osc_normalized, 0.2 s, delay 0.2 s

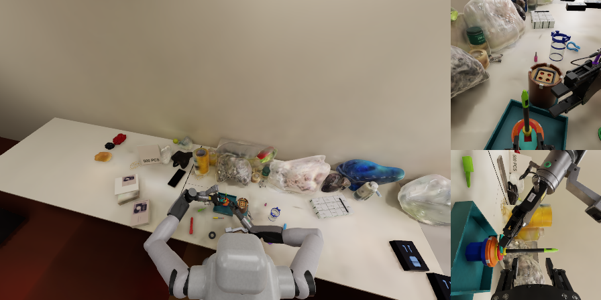R 444 20 141, 80 59 -4, 8 -5 100, 45. L 488 74 90, 14 -79 -59, -99 -16 -2, 29. Camera -42 72 1269, 65 -1 -76, 0 -100 2

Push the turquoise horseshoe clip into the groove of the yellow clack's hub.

[0.000, 0.000, 0.000, 0.000, 0.000, 0.000, -0.25, 0.005, -0.010, 0.001, 0.036, 0.007, -0.001, 0.46]
